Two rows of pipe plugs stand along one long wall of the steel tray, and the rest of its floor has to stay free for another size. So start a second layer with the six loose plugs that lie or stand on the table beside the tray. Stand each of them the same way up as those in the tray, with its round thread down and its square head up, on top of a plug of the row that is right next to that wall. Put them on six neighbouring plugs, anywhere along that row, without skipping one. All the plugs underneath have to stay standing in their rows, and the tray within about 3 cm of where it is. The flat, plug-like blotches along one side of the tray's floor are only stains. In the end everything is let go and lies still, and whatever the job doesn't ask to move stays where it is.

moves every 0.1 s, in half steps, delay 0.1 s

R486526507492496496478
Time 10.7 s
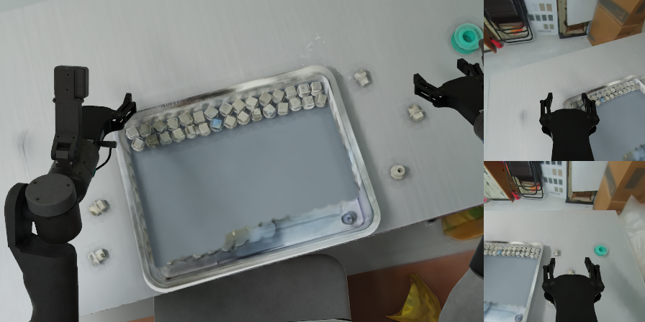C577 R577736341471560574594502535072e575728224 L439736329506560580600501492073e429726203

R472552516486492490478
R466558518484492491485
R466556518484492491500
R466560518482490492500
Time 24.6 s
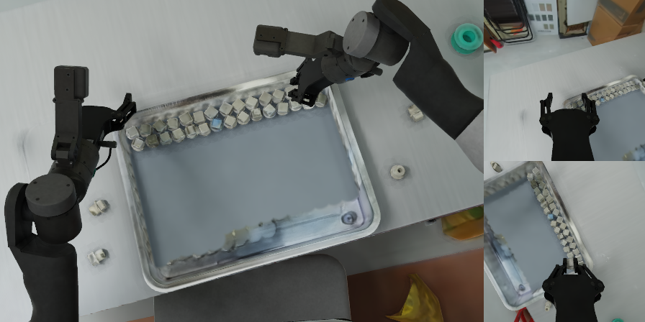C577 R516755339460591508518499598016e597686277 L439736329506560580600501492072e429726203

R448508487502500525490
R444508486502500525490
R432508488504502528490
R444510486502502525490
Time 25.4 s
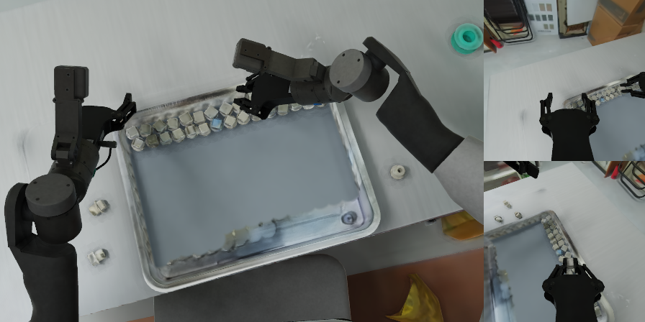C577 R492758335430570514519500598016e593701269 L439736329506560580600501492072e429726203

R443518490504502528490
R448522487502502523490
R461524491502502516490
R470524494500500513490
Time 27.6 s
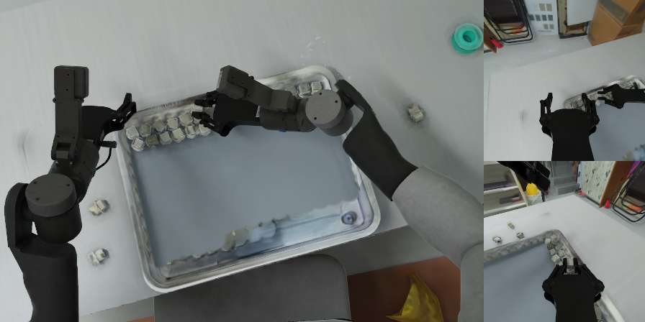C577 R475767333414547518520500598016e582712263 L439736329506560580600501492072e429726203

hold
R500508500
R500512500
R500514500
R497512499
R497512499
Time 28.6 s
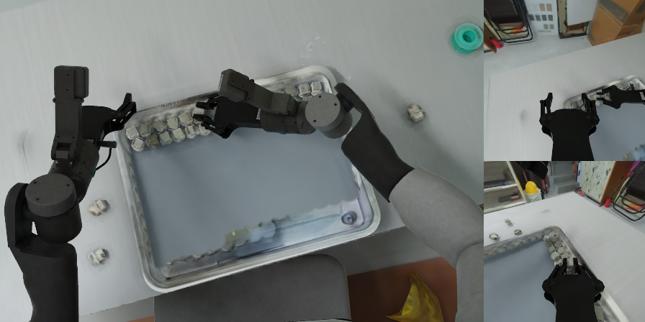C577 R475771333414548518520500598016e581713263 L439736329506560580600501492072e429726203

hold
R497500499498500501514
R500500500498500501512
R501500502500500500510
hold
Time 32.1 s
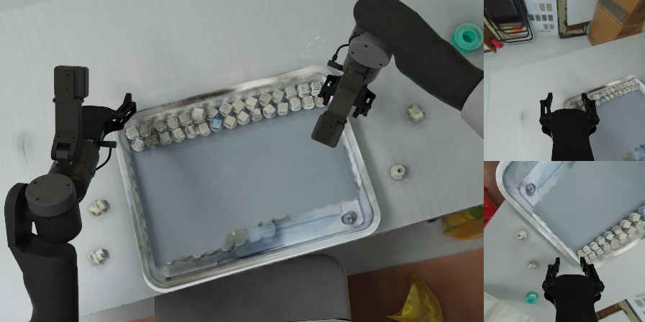C577 R544763333498600495407500536050e597667284 L439736329506560580600501492072e429726203

R559498498521468493500
R558500496521468494500
R555500493520468497500
R553500494520470497500
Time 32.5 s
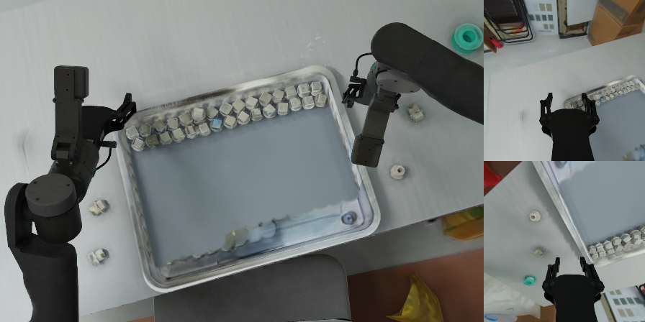C577 R554763334502600510401500516050e605662279 L439736329506560580600501492072e429726203

R553500494521470499500
R553502494522470501500
R555502493522470501500
R552506492520470501500
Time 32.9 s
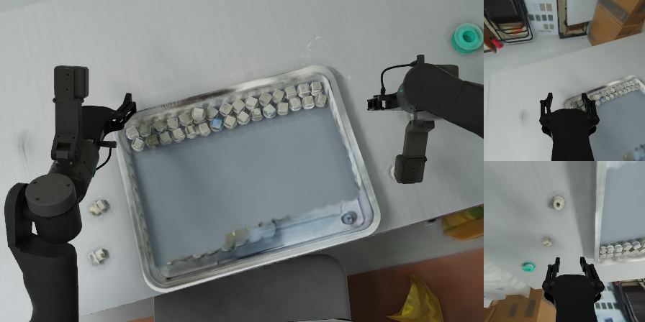C577 R565762335498596526400500493050e616661269 L439736329506560580600501492072e429726203

R553512494520470503500
R555520493519470506500
R552526490517474505500
R536520489510486503500
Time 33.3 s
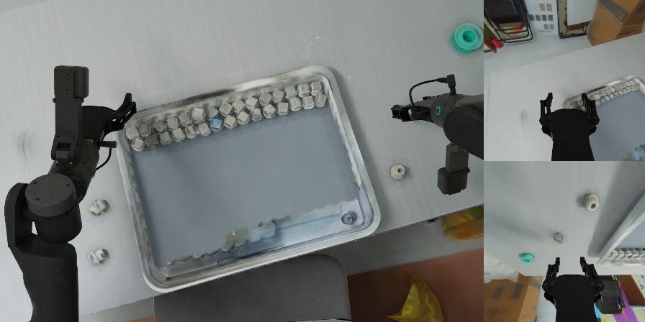C577 R576765335487590541405501468050e625660257 L439736329506560580600501492072e429726203

R524524491505492502500
R518526498505492502500
R521528494503494501500
R518522496503494501500
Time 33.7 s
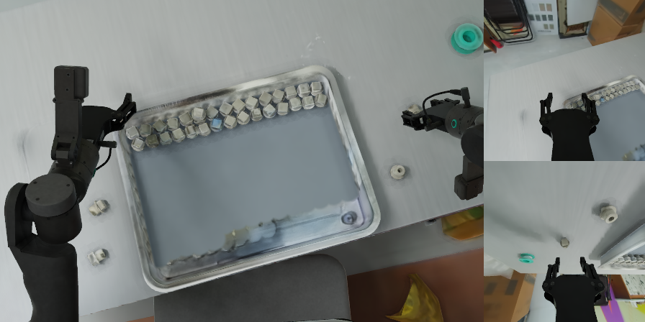C577 R579769334482588543408500462050e626661253 L439736329506560580600501492072e429726203

R513518495503496501500e504512488
R513516495503498501500e505512490
R509512497503498501500
R510510499503498501500
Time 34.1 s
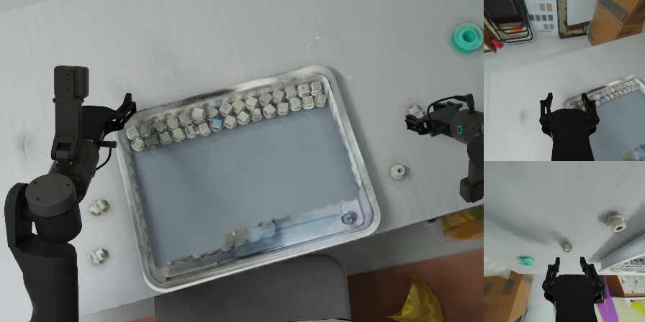C577 R581772334480587545409500459050e627663252 L439736329506560580600501492072e429726203

R509514497503498501500
R511514496502498499500
R507510495
R503504497
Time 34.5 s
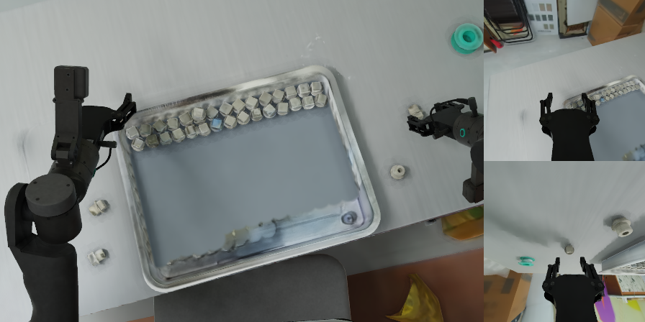C577 R582773334479586546409501458050e627663252 L439736329506560580600501492072e429726203

hold
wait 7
R500514500500500500495
R500524500501500502495
R499526498
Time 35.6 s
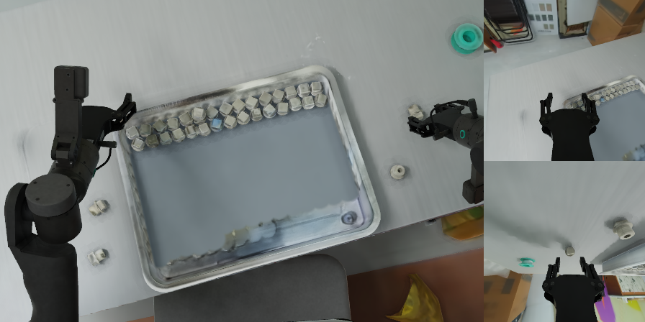C577 R582775334479586546409501458047e627664252 L439736329506560580600501492072e429726203

R500522500
R498516501
R498512501
R498512501
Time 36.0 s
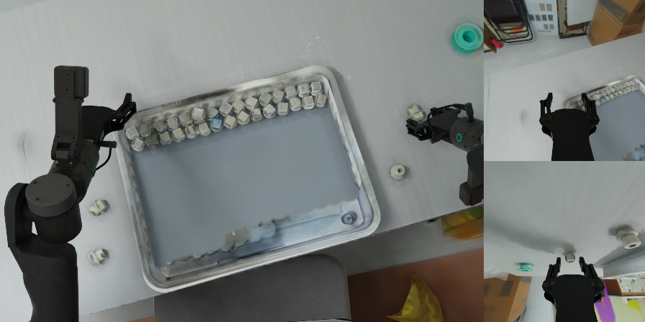C577 R582779334479586546409501458045e625665254 L439736329506560580600501492072e429726203

R498512501
R500514500
R500512500
R498508501
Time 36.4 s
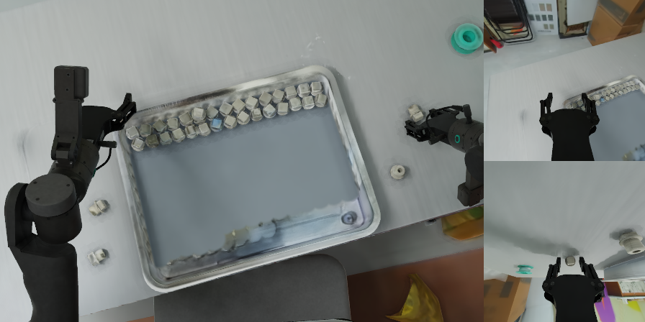C577 R583781334479586546409501458045e625666255 L439736329506560580600501492072e429726203

hold
R498500501498500501460
R498500501498500501460
R499500503500500500467
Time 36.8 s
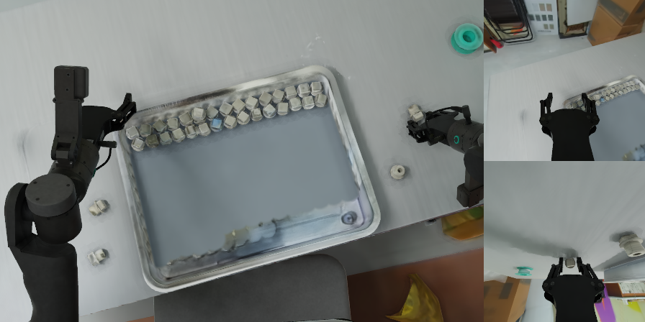C577 R582782333479586545409500458015e625666256 L439736329506560580600501492072e429726203

R499498503500500500486
R501498502500500500485
R501498502500500500485
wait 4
R491466499497504497490
R483432500492510496490
R458416507490522497490
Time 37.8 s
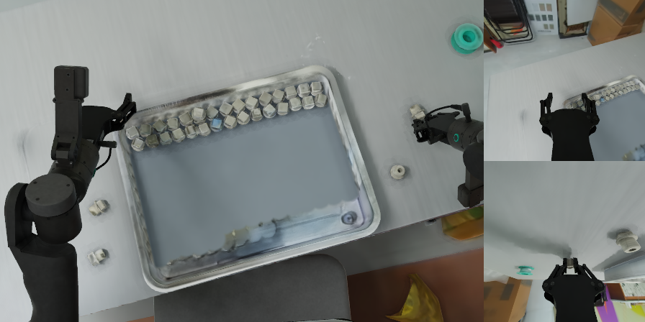C577 R582778333481588543408501460016e625665256 L439736329506560580600501492072e429726203

R447422506485530495490
R436436504482528496490
R437446508482528498490
R441460506482530498490
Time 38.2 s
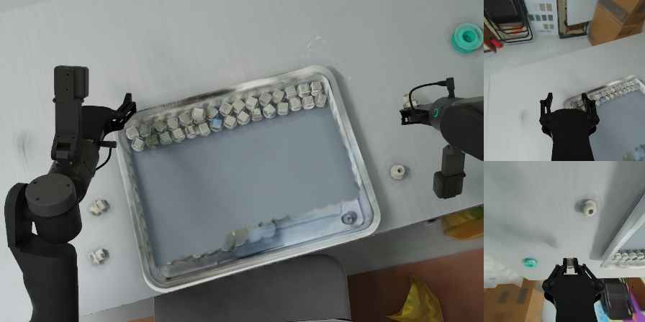C577 R573765333493594535402500481015e623662259 L439736329506560580600501492072e429726203

R443466506482530498490
R445472507480532499490
R447476506480532499490e454512550
R448480508481532500490e453512547
